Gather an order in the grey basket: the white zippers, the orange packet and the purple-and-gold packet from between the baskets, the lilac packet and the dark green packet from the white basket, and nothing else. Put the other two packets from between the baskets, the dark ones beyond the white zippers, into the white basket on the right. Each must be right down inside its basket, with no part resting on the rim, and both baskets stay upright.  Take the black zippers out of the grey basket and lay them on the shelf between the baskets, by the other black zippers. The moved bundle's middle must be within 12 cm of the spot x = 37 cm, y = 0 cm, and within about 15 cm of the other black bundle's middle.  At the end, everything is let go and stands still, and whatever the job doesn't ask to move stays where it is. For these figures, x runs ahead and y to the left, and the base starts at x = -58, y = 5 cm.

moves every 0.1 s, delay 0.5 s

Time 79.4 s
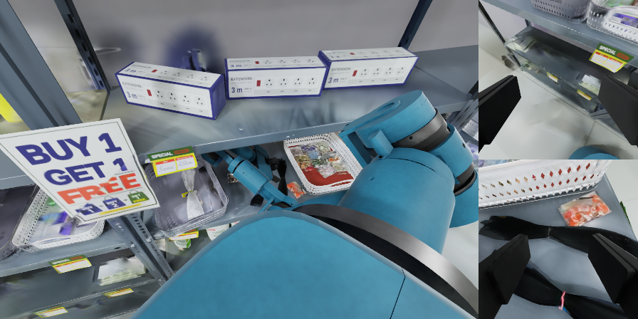C546 R539678400567574506502507400055e531644339 L357665261442562552567500574072e375636153 E451546

R512503498499518502500
R507502499499510502500
R507502499500510501500
R510502498500514501500
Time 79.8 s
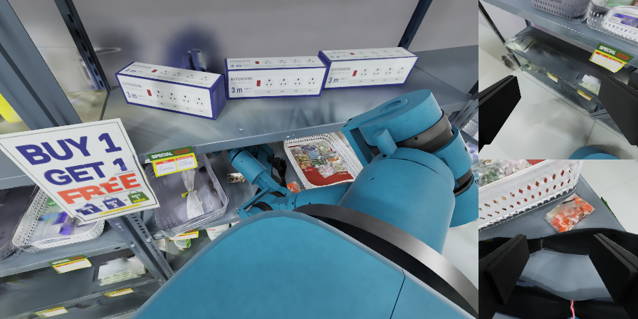C546 R542678399566574489476507403055e528641345 L357665261442562552567500574072e375636153 E451546

R508502498499510502500
R507502499499509502500
R507502498500511501500
R507502499500511501500e498496506
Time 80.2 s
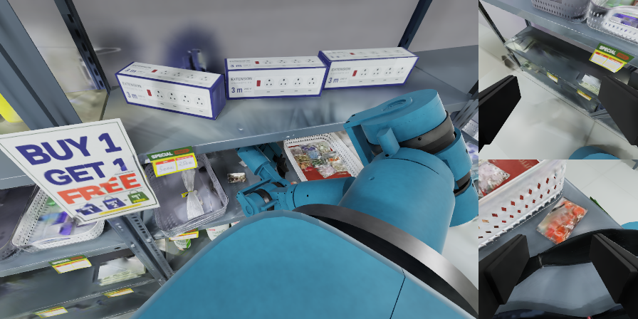C546 R546679398562575477459506409055e528639350 L357665261442562552567500574072e375636153 E451546

R505502499500507501500e496497504
R503501499500506501500
R505501499500507501500
R505502499500507501500
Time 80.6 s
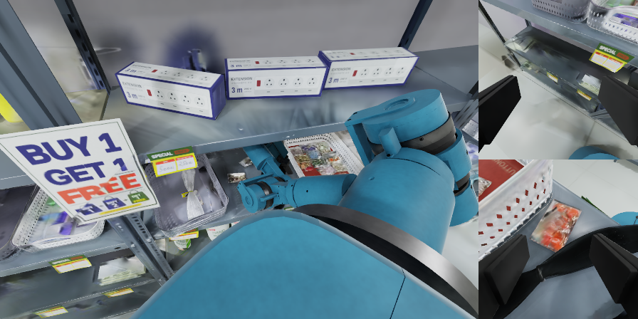C546 R549680397555576467444504417055e529637353 L357665261442562552567500574072e375636153 E451546

R505502499500507501500
R504501499500506501500
R503500500500503501500
R502500500500503501500
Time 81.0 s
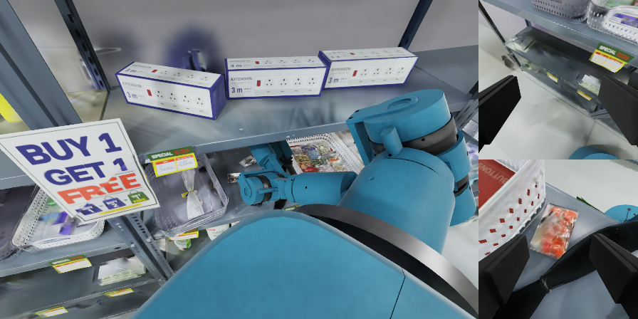C546 R551681396550577460434503425055e529636355 L357665261442562552567500574072e375636153 E451546

R503501499500504501500
R503501499500505501500
R502500499500504500500e495496503
R502500500500503500500e495496502
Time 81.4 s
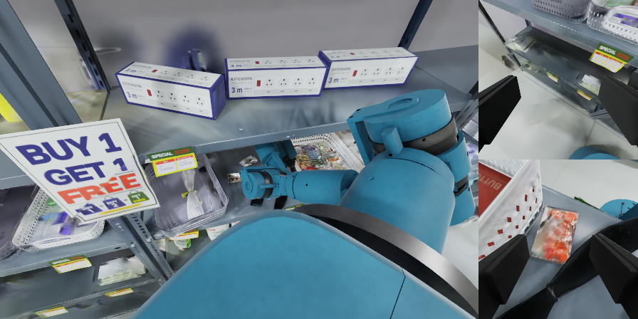C546 R553682396545578456428503431055e530636357 L357665261442562552567500574072e375636153 E451546

R502501500500503501500
R502501500500503501500
R502500499500503501500
R502500499500503500500
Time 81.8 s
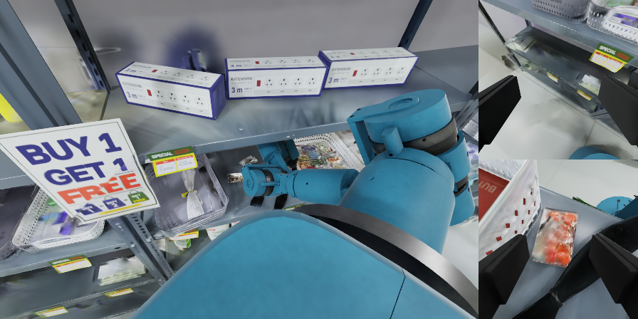C546 R554682395542578454424502435055e531635358 L357665261442562552567500574072e375636153 E451546

R502500500500503500500
hold
R501500500500502500500
R502501500500503500500
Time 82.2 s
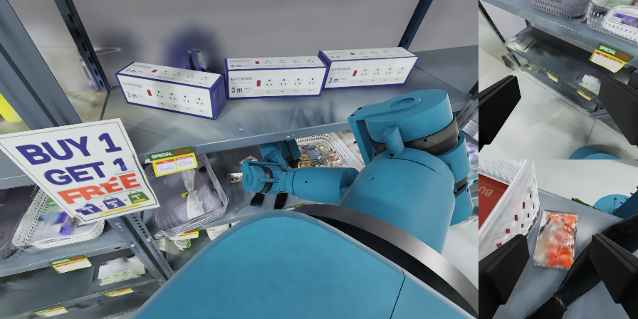C546 R555682395539578452421501438055e530635359 L357665261442562552567500574072e375636153 E451546

R502501500500503501500
R502500499500503501500e495497502
R502500499500503500500e494497501
hold
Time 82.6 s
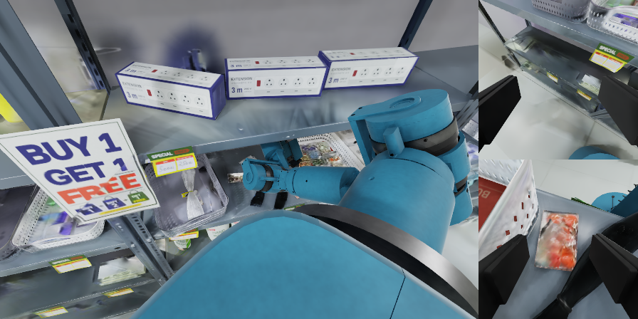C546 R556683395537578450419501441055e531634360 L357665261442562552567500574072e375636153 E451546

hold
hold
hold
R500501500501499501500
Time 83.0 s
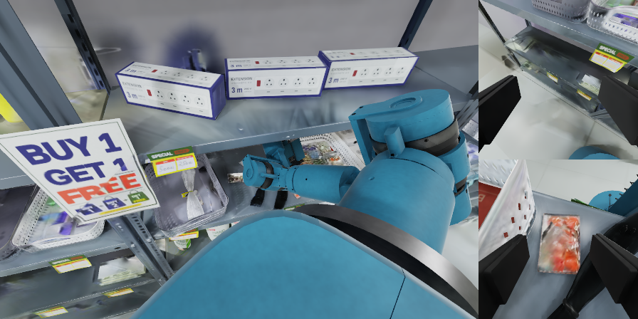C546 R557683395534578448416501445055e530634361 L357665261442562552567500574072e375636153 E451546

R500502500503497502500
R500502499503496502500
R500503499503497502500
R500503499504497502500
R500502499504496502500
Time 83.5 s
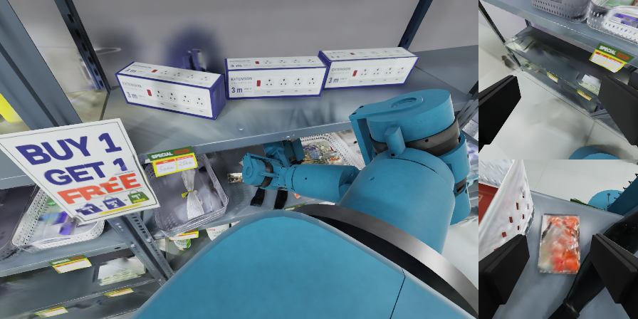C546 R557683395534579449416501445056e530634360 L357665261442562552567500574072e375636153 E451546

R500502499503496502500
R501502499503497502500
R501502499503497502500
R500503499503496502500e495503490
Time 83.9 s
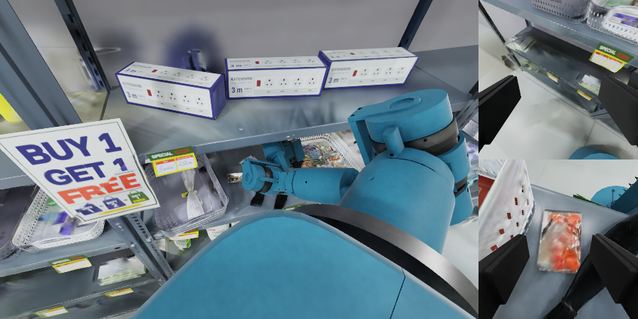C546 R557684395534582454418501442056e530636357 L357665261442562552567500574072e375636153 E451546

R500503499504496502500e494503489
R499502499503497502500
R500502499503498502500
R500502500503499502500
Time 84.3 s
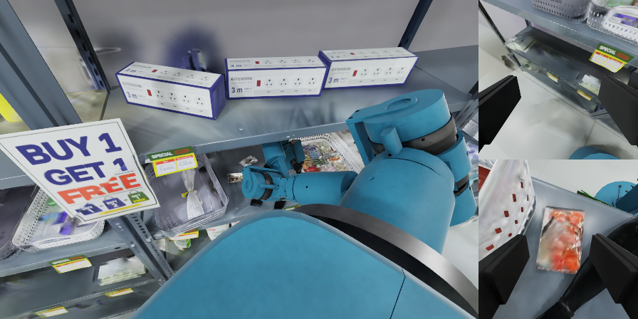C546 R557685395534585460422502438056e529638353 L357665261442562552567500574072e375636153 E451546

R500503500502500502500
R500503500502500502500
R500502500502500502500
R500501500502500502500
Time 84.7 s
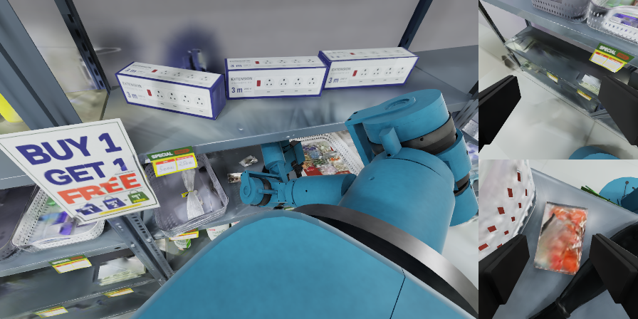C546 R557686394533588466424503435056e528640350 L357665261442562552567500575072e375636153 E451546

R500502500502499502500
R500502500502499502500
R500502500502500502500
R500502500502500502500
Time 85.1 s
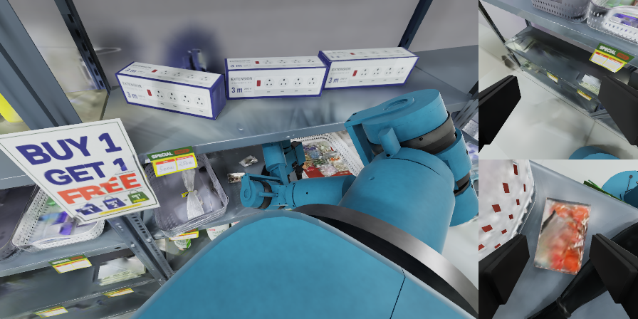C546 R557687395531590469424503435056e529641348 L357665261442562552567500574072e375636153 E451546

R499502500503500502500
R500502500
R500502499502499502500
R500502500502499503500
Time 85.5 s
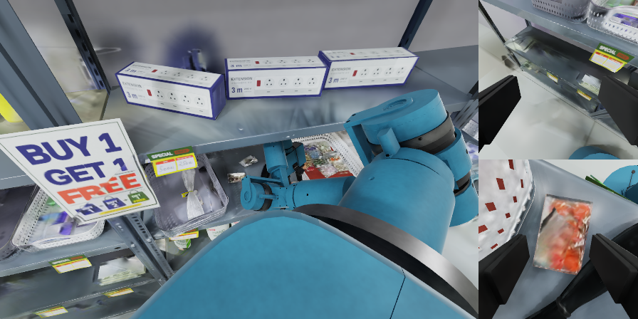C546 R557688395529592472424503435056e529641346 L357665261442562552567500574072e375636153 E451546

R500502500502500503500
R500502500503500502500
R500503500503500502500
R500503500502500502500
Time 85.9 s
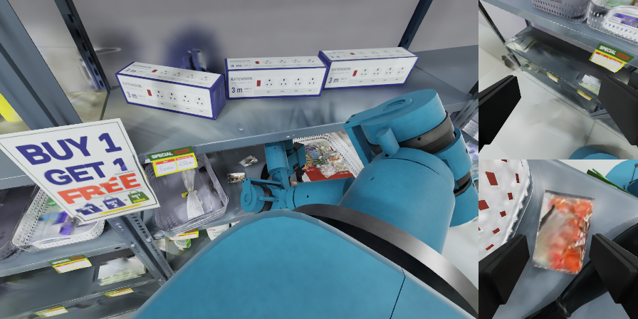C546 R557688395527593474424504435056e529642345 L357665261442562552567500575072e375636153 E451546

R500502500502499502500
hold
R500502499502500501500
R500502500502500502500
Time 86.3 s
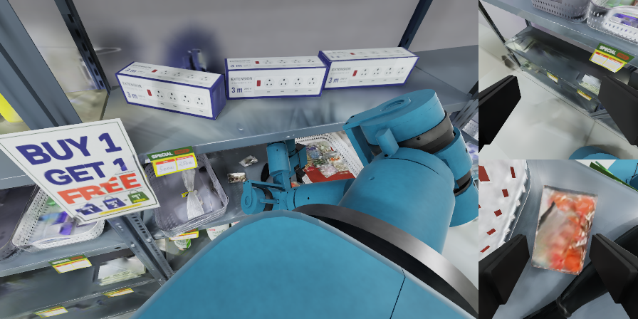C546 R557690395523595478424503435056e529643343 L357665261442562552567500575072e375636153 E451546

hold
R500501500
R500500500
R500500500
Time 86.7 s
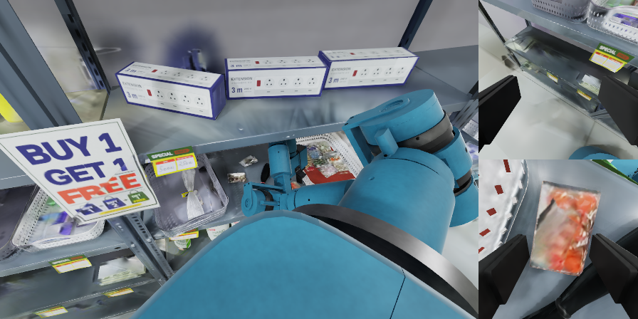C546 R557690395521596481425504434056e529644341 L357665261442562552567500575072e375636153 E451546

R500499500
R500498500
hold
R500499500500500499491
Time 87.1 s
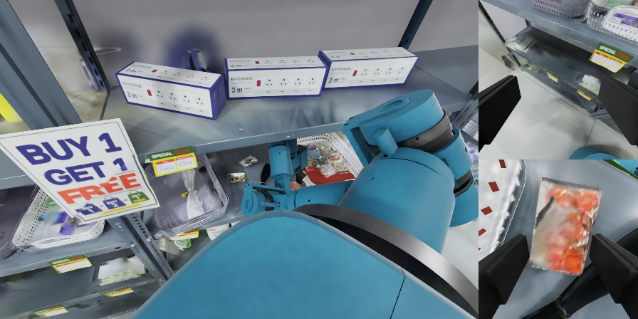C546 R557691395520596482424503435056e529644341 L357665261442562552567500575072e375636153 E451546

R500499500501500498491
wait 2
R500501500
hold
R500502500
R500503500
